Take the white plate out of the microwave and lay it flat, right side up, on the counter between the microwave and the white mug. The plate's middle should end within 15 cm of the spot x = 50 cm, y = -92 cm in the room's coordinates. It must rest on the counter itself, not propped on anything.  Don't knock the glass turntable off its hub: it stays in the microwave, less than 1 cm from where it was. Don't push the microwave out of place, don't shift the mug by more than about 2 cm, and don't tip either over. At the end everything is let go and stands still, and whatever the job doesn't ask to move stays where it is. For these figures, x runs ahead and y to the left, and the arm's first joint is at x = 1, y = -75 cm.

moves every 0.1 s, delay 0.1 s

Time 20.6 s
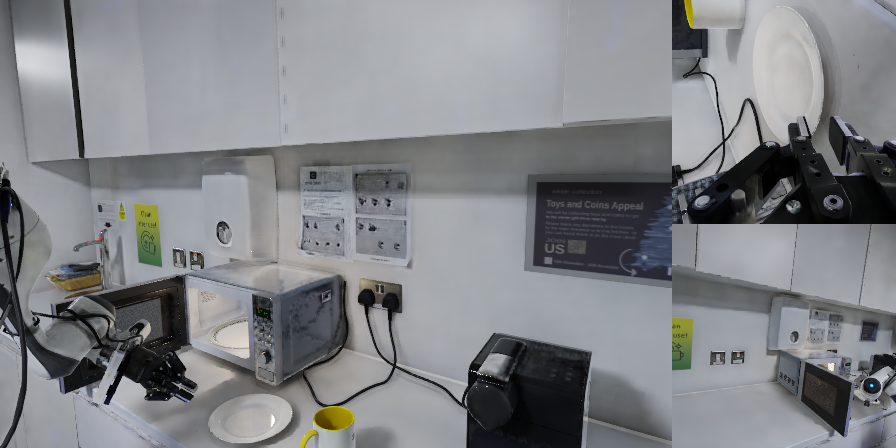C508 R416631475587548493452588504023e346513398

R493495492
R493495492
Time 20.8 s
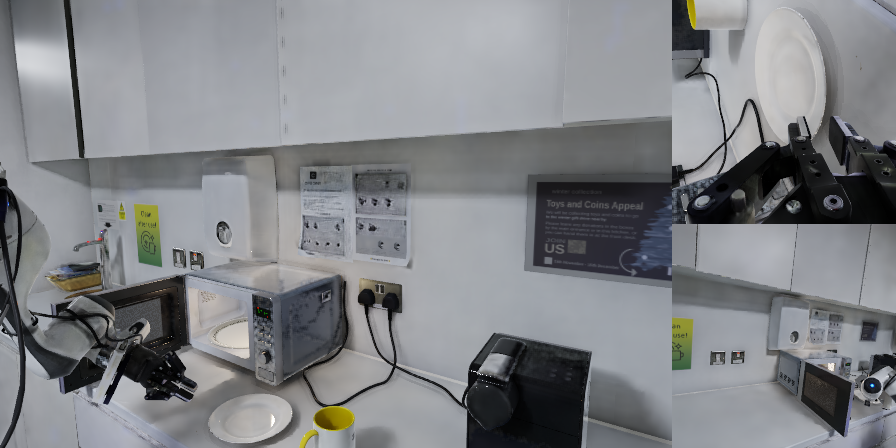C508 R416631474587548493452588504023e346513397

R493495493
R494495494
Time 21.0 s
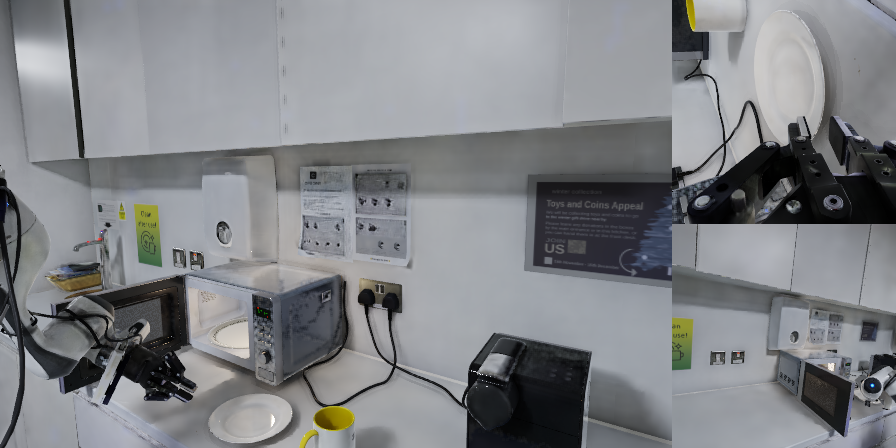C508 R415631473587549492451587504023e345513396

R496495496
R498497497
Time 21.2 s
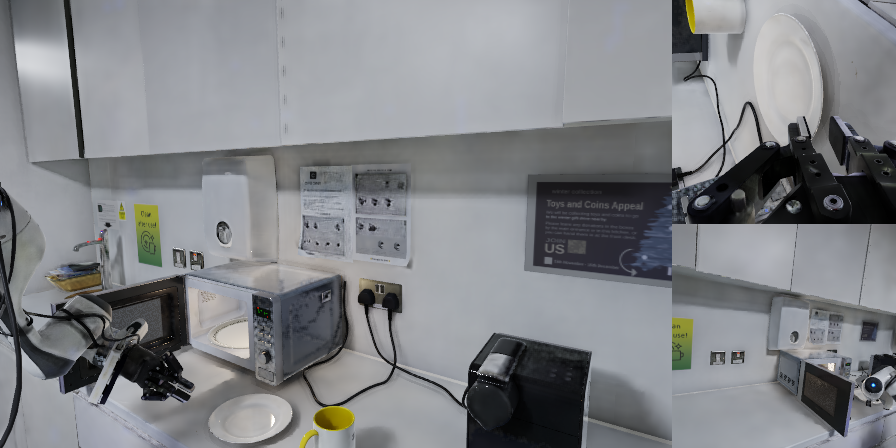C508 R414630473587549493452587504023e343513395

hold
hold
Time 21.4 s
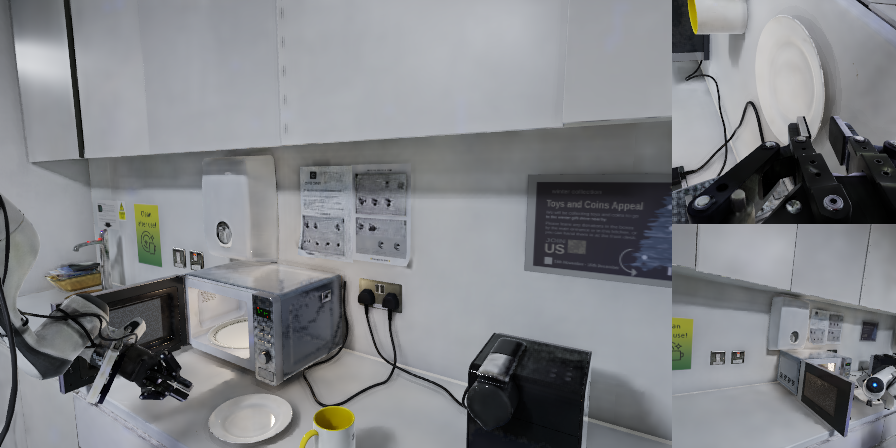C508 R414629472587548493452588504023e342513394

R501502501
R501502502
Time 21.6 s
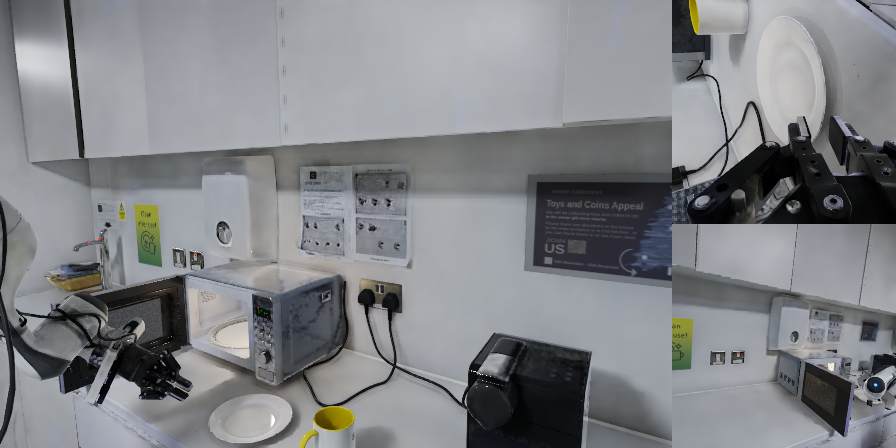C508 R414629472587548493452587504023e342513393

R501502502
R500502502
R500502502
R500502502
R500502502
R500502502
R500502502
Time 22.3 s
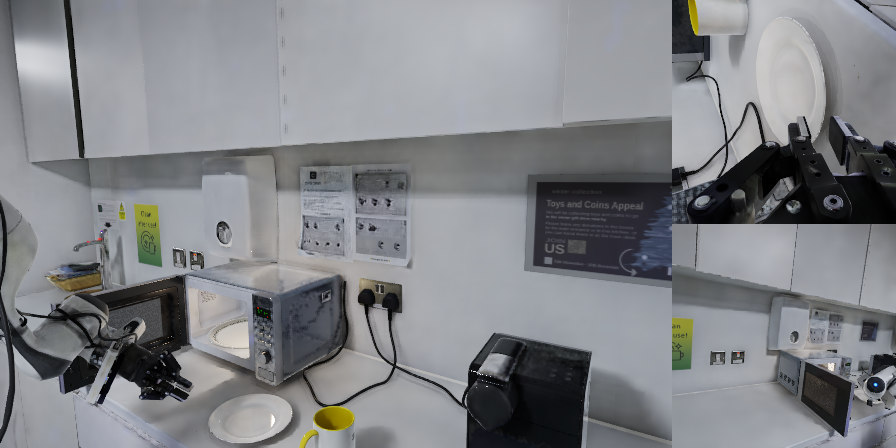C508 R414630472587549493451587504023e342513394

R500501502
R500500502
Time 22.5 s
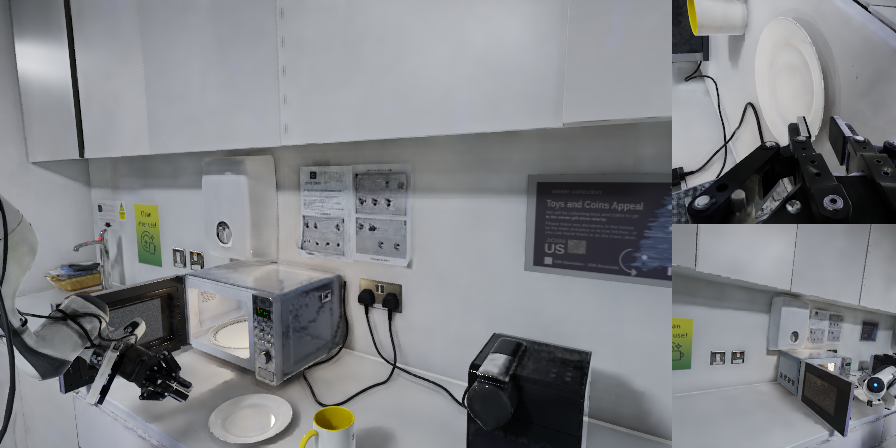C508 R414630472587549493451587504023e343513394

hold
hold
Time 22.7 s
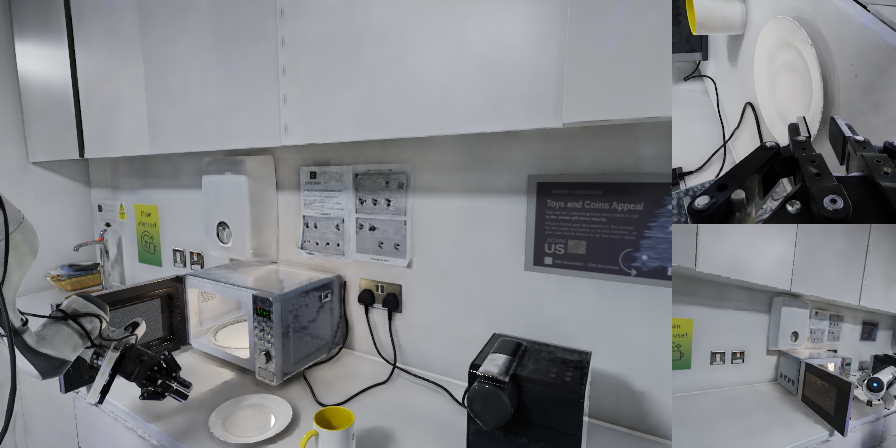C508 R414630472587549493451587504023e343513394

hold
hold
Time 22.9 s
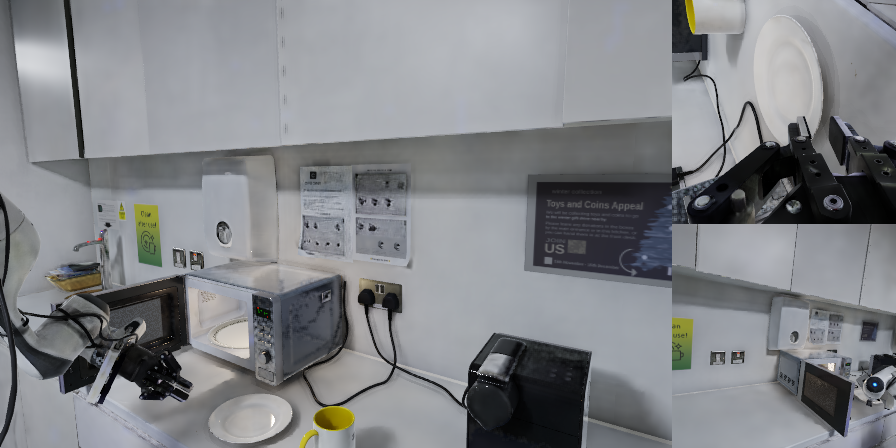C508 R414630473587549493451587504023e343513394

hold
hold
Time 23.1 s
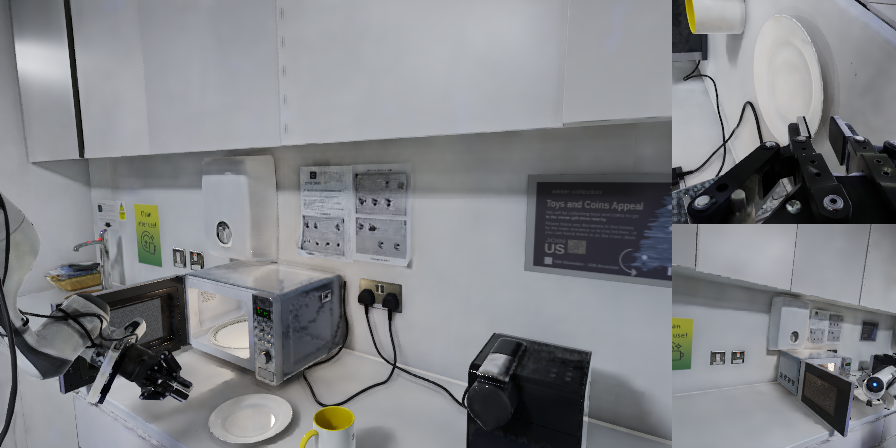C508 R414630473587549493451587504023e343513394

hold
hold
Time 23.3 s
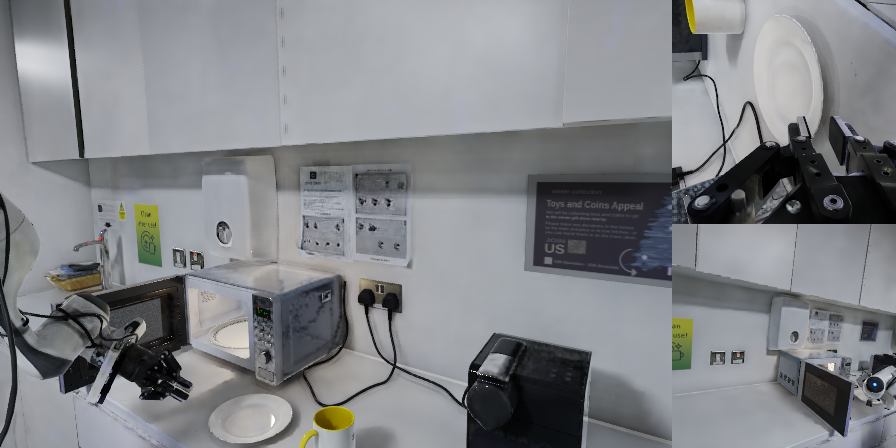C508 R414630473587549493451587504023e343513394

hold
hold
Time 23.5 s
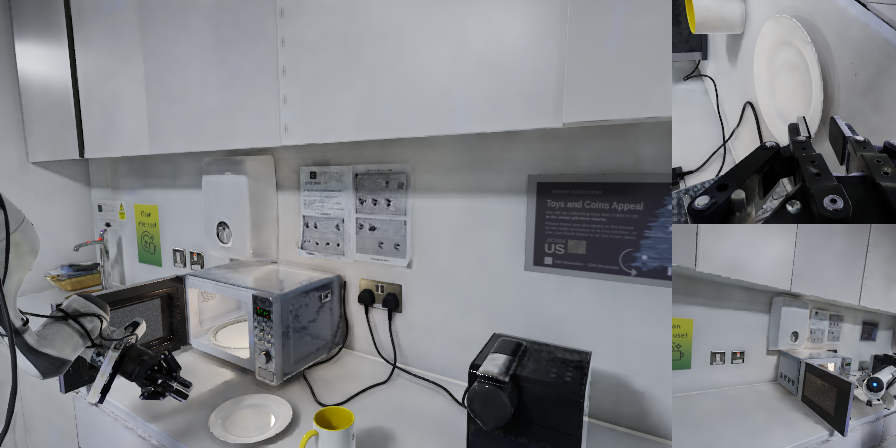C508 R414630473587549493451587504023e343513394

hold
hold
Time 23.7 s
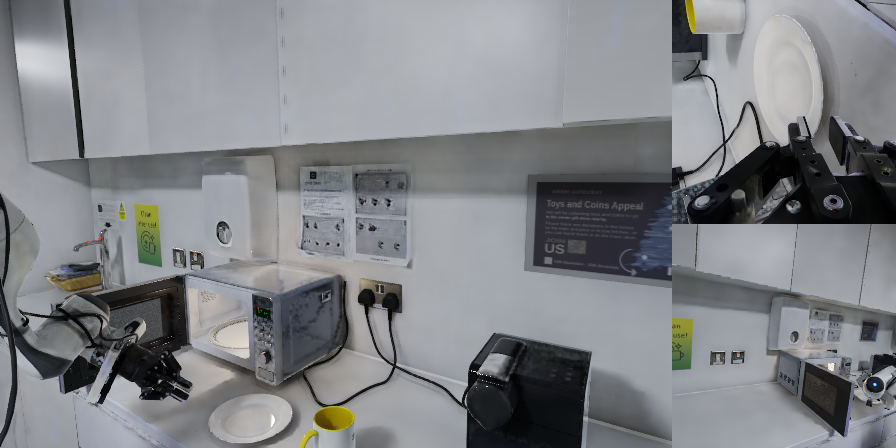C508 R414630473587549493451587504023e343513394

hold
hold
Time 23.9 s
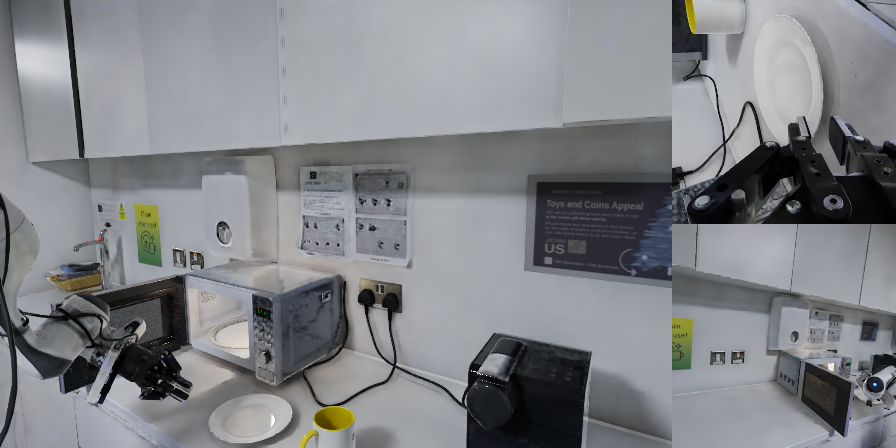C508 R414630473587549493451587504023e343513394

done
